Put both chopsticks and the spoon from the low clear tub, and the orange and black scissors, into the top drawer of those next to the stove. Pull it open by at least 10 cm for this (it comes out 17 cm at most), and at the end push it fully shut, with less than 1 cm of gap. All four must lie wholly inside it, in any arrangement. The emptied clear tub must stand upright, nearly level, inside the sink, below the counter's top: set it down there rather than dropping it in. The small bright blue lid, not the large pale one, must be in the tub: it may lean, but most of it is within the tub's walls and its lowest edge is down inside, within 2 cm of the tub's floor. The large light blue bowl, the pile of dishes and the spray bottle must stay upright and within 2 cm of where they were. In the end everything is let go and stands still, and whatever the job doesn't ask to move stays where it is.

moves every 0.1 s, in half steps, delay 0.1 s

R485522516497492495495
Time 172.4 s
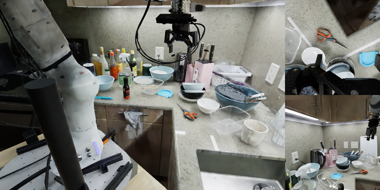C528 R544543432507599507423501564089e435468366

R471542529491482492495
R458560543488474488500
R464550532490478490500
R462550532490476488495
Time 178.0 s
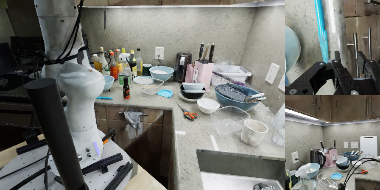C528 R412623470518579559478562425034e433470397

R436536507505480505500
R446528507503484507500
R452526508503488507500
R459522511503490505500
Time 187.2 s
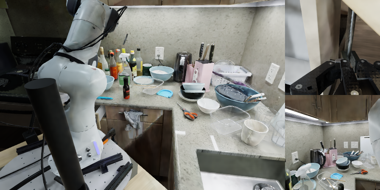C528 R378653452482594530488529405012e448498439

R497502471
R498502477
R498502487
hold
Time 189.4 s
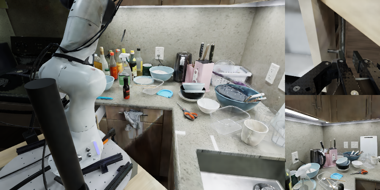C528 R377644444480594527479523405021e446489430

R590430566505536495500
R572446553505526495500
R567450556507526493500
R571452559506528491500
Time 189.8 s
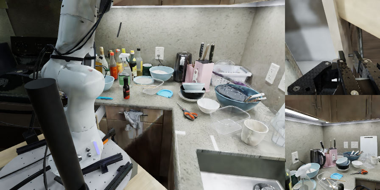C528 R386637451485594530465524409021e446481420

R564460554505524493500
R573458559506526491500
R580456567506526491500
R576460562504524490500
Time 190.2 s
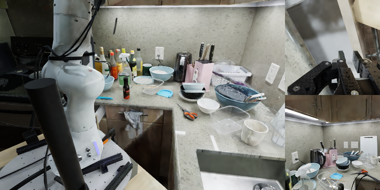C528 R392632458491594534453526416021e443476413

R580456565504526490500
R581452569504528490500
R580454567504526490500
R582450565504528490500
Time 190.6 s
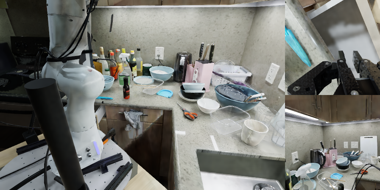C528 R401627468502593536440529426021e441473407

R584446563503528492500
R585446562503528492500
R596436564503534492506
R606428565505542495506
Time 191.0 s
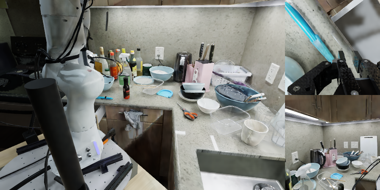C528 R409621478510593535428531438022e438471401

R615418563505546495507
R620412559505548495500
R619410549503550496500
R617410541503550496500
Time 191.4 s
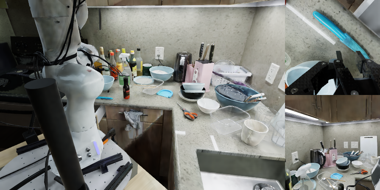C528 R422610488517593532414530459029e434469393

R610412533502548500500
R608414533502548502500
R608418533499548506506
R608424533497548508506
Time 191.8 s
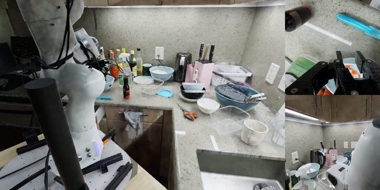C528 R435599493523593528405527486030e431468385

R606434531494548511505
R607444529494546513500
R584462521492532509500
R586472521492532511500
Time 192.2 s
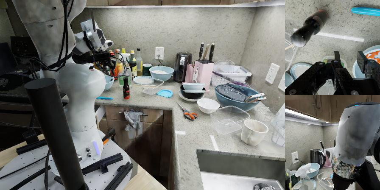C528 R448589497523595523403521511036e432468382

R592478522490534512500
R580486520490528510500
R592496528490532512500
R598504531487536516500
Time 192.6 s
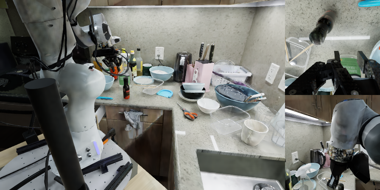C528 R457585499521596517405516526036e434468383

R589508528489532514500
R596516533487534516500
R602524534486538520500
R588524530487532516500
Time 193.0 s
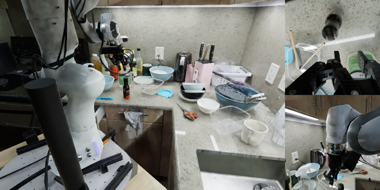C528 R467585502516598511410510541036e439468389

R594532531487534518500
R598540531486538520500
R583536527487532518500
R585546527486534520500
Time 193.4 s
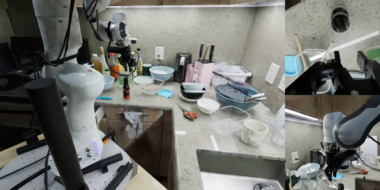C528 R477588505509599505418505556036e445470398

R583552525486538522500
R572544521487530518500
R566550518487532518500
R558552514489530518500
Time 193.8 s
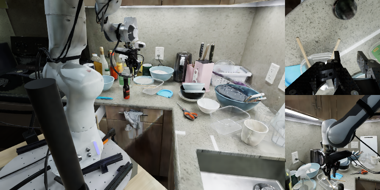C528 R484594508501600499428501569036e452474406

R553552511489530518500
R548540506492522513500
R542536503492520511500
R535532500492518511500
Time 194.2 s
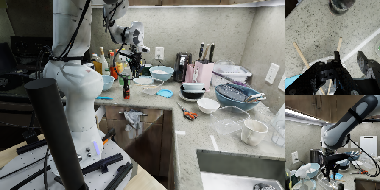C528 R487600509494600496437499578036e457478411

R531528497492518511500
R531528495494516509500
R533528496494516509500
R534528494494514509500
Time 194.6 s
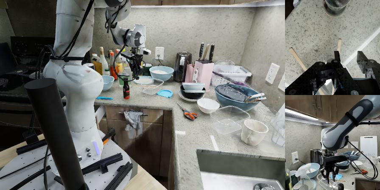C528 R487603510490599495444498583036e459479414

R533528496494514509500
R533524496495512507500
R533518496495508505500
R533512496497504504500
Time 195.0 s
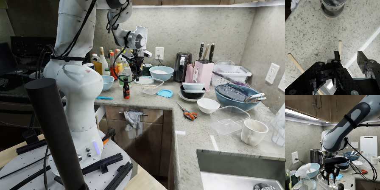C528 R487606509487599494448498586036e461481415

R533508496
R533506496
R533506496
R529506495
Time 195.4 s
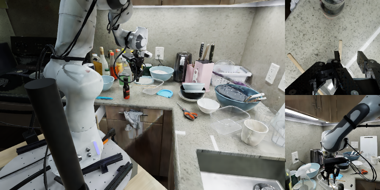C528 R488607509486599494450498586036e462481416

R519506497
R508504499
hold
R494498501
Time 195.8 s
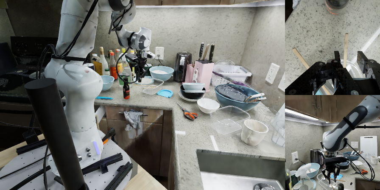C528 R492608509485599494451498587036e463482416

R494496501
R496496499
hold
R503498496
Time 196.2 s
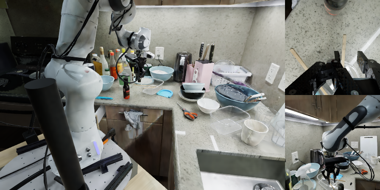C528 R491608509485599494450498586036e464482417

R503498496
R503498496
R501498496
R501498496
R501498496
R495516493498498502500
R490532488495496505500
R488546488493496507500
R488556490493498507500
R489554494495498505500
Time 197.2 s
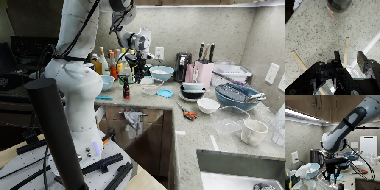C528 R490610508483598491448499586036e464483417

R492546499495498505500
R495534505
R501524508
R502516511500500500465
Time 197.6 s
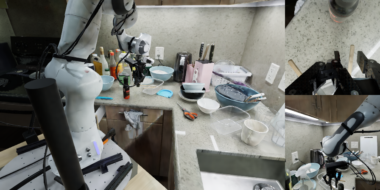C528 R488616506481597488448500585036e466485420

R504512511502500500465
R504510511502500500468
R504510511502500500477
R502510513500500500487
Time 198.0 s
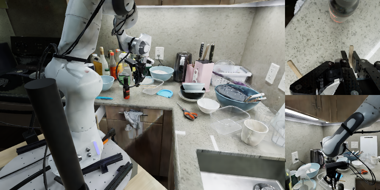C528 R488616506481597488448500585014e466486420

R502510511500500500495
R501508508500500500495
R501508504500500500495
R502508502
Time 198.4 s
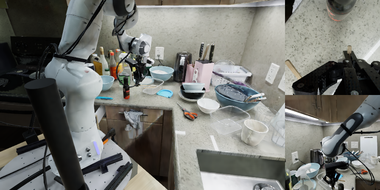C528 R489616507480597488448500585005e467486420

R500508500
R500508498
R500506498
R496488487500500498495
R492468478501500494495
R488436474504498490495
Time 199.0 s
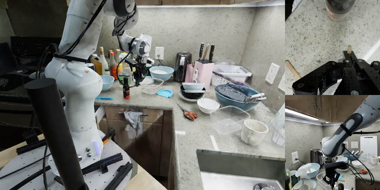C528 R489617507480597488447500585005e467486420

R483404469506496489495
R484372463514484490495
R488352455517470493495
R483348434519458497495
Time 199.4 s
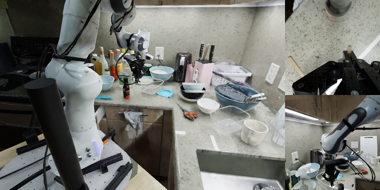C528 R488608508484598492443498582005e464482416

R474354418520452501495
R472394426514466502495
R474432439510480502495
R478464453504492503495
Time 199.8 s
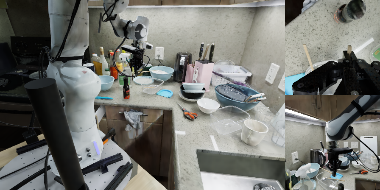C528 R488591503486599497428492569005e456474405

R480482466
R482486473
R484484477
R487482480
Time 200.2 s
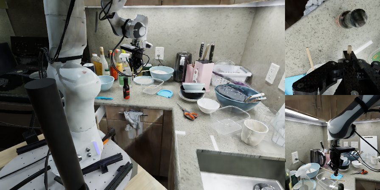C528 R486590500485599497426491567005e454473402

R491482484
R495484491
R499492496
hold
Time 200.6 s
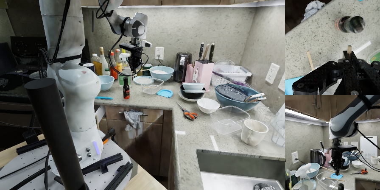C528 R485587498484599497426490567005e451471400

R502504502
R501506504
R503504507
R503504507
R503504507
R503504507
R503504507
R503504507
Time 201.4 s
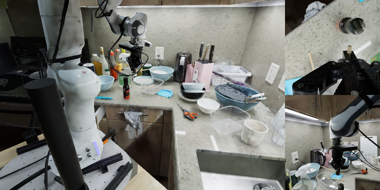C528 R485587497485599497426490567005e451471399

R503502507
R503500509
R503498509
R503498507
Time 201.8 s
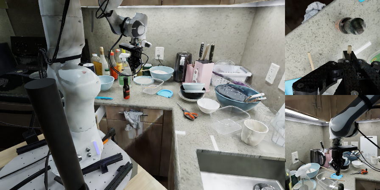C528 R485587497484599497426490567005e451471399

hold
hold
hold
hold
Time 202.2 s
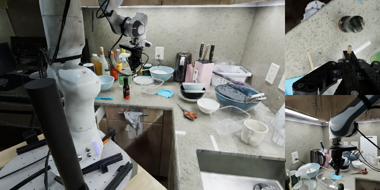C528 R485587498484599497426490567005e451472400

hold
R477492480500490502495
R456484460499482504495
R433478442499476506495
R435476440499480504495
R430472427497478504495
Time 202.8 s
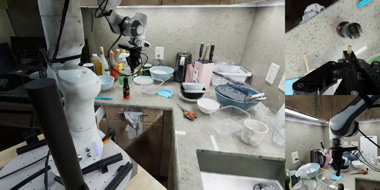C528 R482587497482598497422488562005e451471399

R427470418497476504495
R420470411497472506495
R434476424497478504495
R433480417495478503495
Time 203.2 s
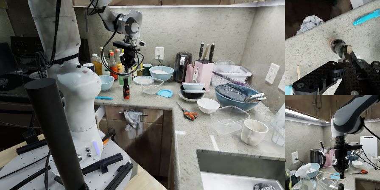C528 R472583489479597493415485550005e444469392

R432484413495476503495
R427486404495474505495
R441488419495478503495
R444492413496480501495
